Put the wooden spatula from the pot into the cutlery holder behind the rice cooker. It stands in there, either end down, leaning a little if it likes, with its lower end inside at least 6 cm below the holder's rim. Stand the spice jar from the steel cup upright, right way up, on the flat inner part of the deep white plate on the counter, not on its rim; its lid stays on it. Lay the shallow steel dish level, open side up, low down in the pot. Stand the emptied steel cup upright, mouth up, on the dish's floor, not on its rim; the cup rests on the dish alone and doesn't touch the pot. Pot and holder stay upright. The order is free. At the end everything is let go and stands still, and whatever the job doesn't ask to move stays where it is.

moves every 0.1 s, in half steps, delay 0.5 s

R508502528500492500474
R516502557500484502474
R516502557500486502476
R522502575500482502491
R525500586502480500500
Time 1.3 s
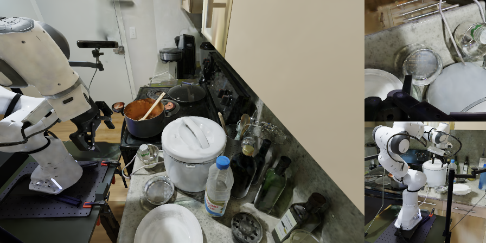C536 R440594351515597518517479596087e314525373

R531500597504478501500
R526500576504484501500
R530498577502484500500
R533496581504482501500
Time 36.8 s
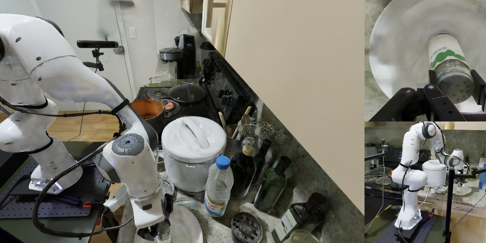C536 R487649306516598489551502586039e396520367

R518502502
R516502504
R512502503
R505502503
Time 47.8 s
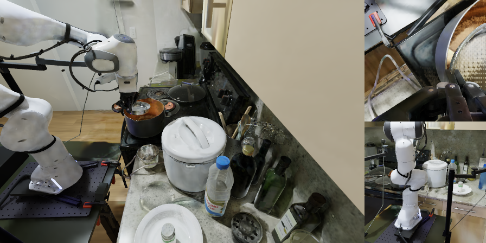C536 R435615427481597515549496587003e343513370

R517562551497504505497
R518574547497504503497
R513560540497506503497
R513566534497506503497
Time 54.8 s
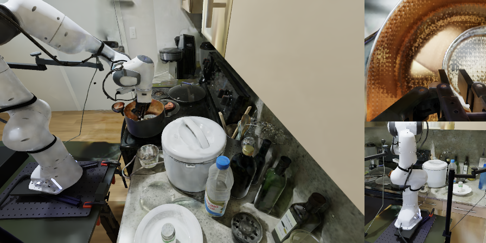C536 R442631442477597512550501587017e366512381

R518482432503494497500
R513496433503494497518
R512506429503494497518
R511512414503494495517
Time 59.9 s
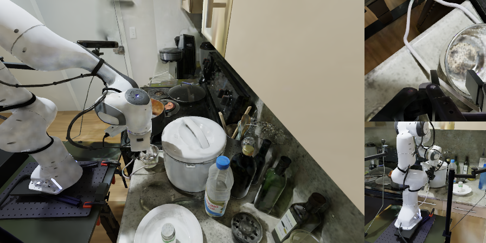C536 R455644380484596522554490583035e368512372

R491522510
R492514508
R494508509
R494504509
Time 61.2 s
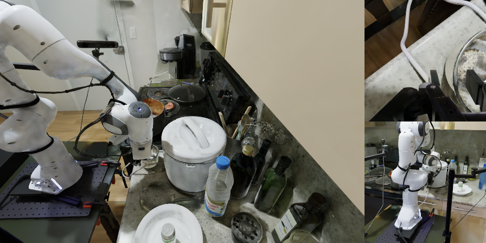C536 R453656382483596522554491584035e376513373

R498494502500500500481
R498496502500500500495
R500496502500500500495
R495462503500500500495
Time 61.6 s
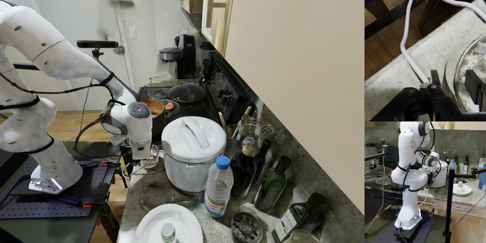C536 R452657383484596521553490584026e376513373

R493428505
R485384511
R480350514
R481332518496504501495
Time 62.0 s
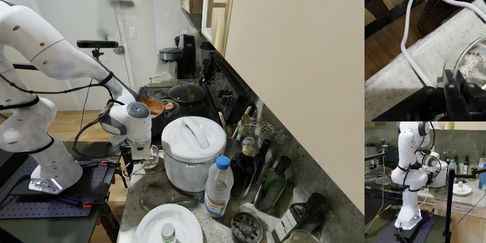C536 R452656382484596521553490584004e374512373

R482326523494506501495
R483332529491506502495
R484340533489504504495
R488348542489504504496
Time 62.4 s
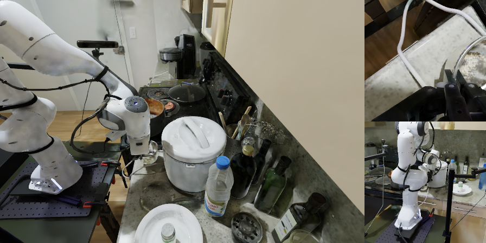C536 R451646385484596524553487584004e365512372

R492354552487504503495
R495364567487506505495
R496372581488506506496
R496402587490506506496
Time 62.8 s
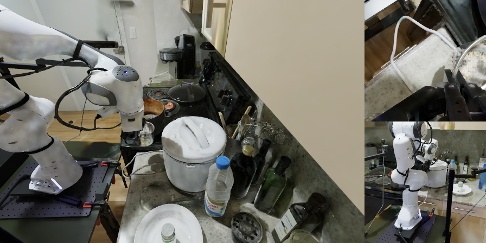C536 R449623391486595527553484583004e348512369

R497428592492506506496
R498450590492508506496
R501468566492508506496
R503490568494508507496
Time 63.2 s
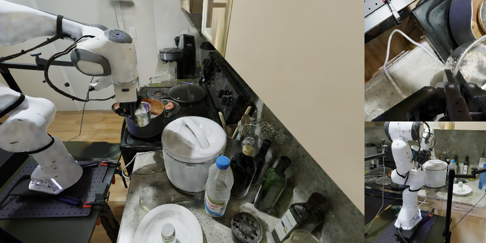C536 R446602400487596526553485583004e339514368

R504508573494506507496
R505522585494508507496
R512524573495508505496
R514542571495508505496
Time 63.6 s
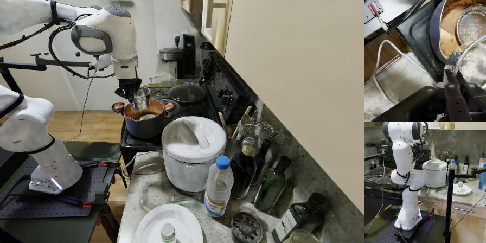C536 R444590415487596524554486583004e337514369

R515556567495508505496
R515570569495508505496
R514562557495508505496
R512570554495506505496
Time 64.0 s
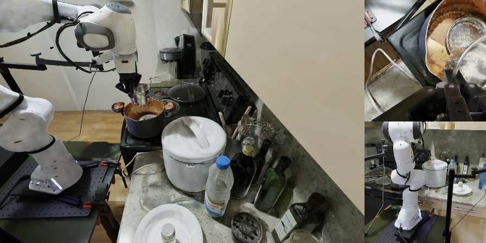C536 R442591424487596524554487583004e338514369

R511576552497508505496
R510586554497508503496
R509574543497508503496
R507580541497506505496
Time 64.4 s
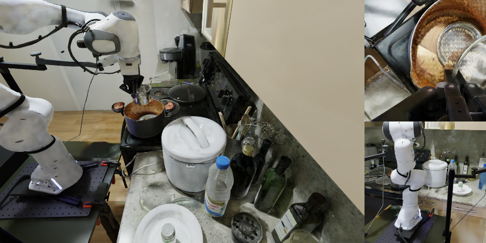C536 R442597433487596524555487583004e342513371

R508584539497506505496
R509594541497506503496
R508580535497506503496
R507584532497506503496
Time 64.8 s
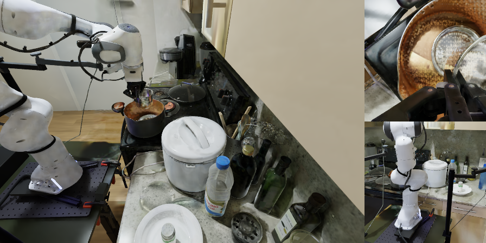C536 R442609440487596524555487582004e347512374

R506582528497504503496
R506580526497504503496
R504576526497504503496
R505562524
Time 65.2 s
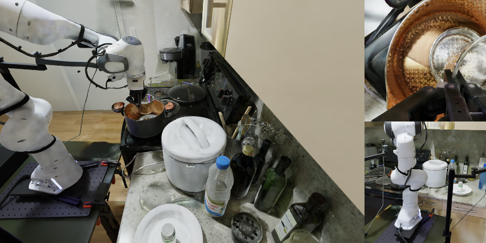C536 R442618444487596524556488582004e352511376

R505552522
R506544520
R506538518
R504536517
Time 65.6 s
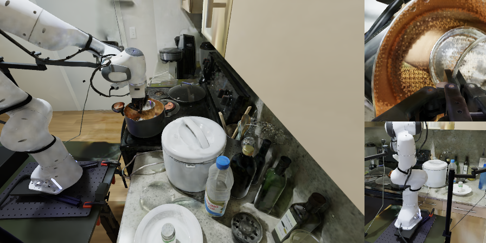C536 R442630446487596523557488582004e358511379

R504534517
R504532517
R504532517
R502532517
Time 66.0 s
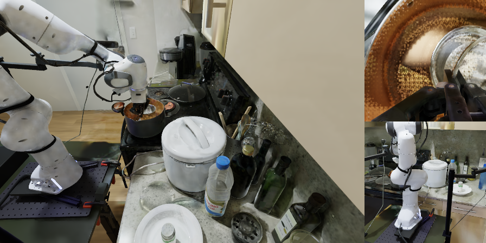C536 R442636447487597522557489581004e362511381

R503526515
R503522515
R503516515
R503514515
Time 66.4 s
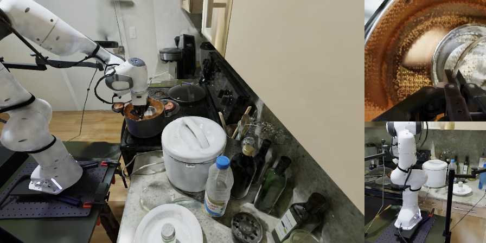C536 R442639447487597522558489581004e364511382

R503512515
R503512515
R503512513
R506508512
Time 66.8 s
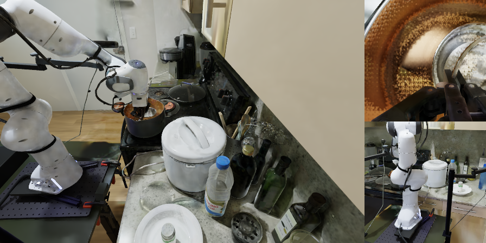C536 R442641447487597522558489581004e366512382

R508504508
R509498504
R508498500
R503498497
R499498496
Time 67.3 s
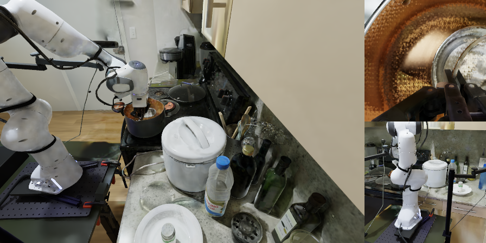C536 R442642448486597522558489581004e367512383

R497498497
R497498497
R496498499
R497498497
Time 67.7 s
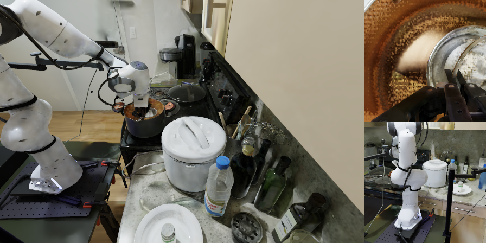C536 R443643449486596523558489581004e369512384

R497498497
R497498497
R497498497
R497498497
R497498497
R497498497
R497498497
hold
R498496498500500500520
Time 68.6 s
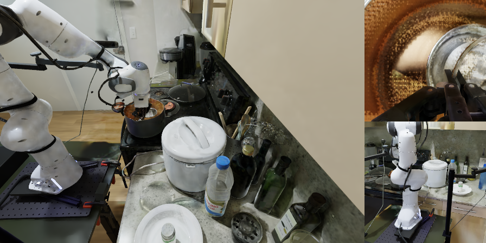C536 R443643449486596523558489581004e369512384

R498496498500500500520
R498496498500500500519
R500496498500500500508
R506472493
R509448488
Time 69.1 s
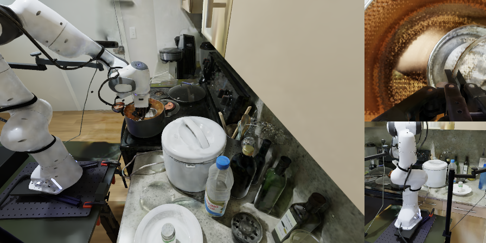C536 R443643449486596522558490581004e369512384

R511410486
R514382485
R511366486
R509362486
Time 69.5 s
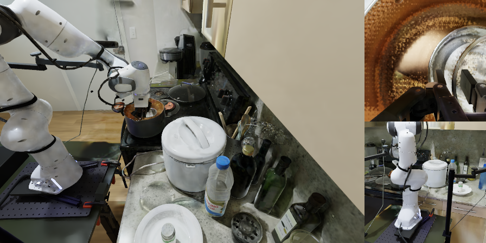C536 R442642449485596522558490581023e367512383

R509384486495502497500
R509408486493504496500
R511450486492504498500
R513482487492506498500
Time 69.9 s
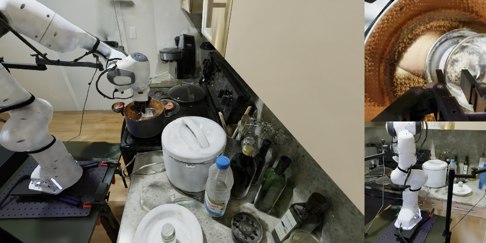C536 R443627449484596525557489581023e360511380

R515502487492506500500
R515508487492506500500
R515508487492506500500
R515508487492506500500
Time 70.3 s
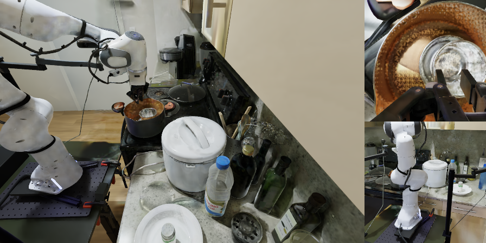C536 R442610448485595526556487582023e352511377

R514508493494504501500
R511506498
R507504506
R505504507
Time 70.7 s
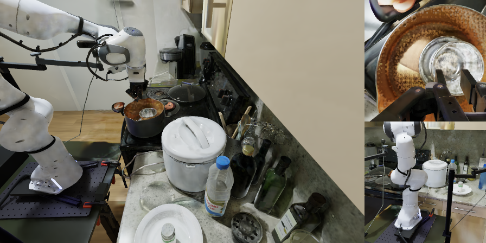C536 R442609448485596525556488582023e351512377

R502502509
R501500506
R499498504
hold
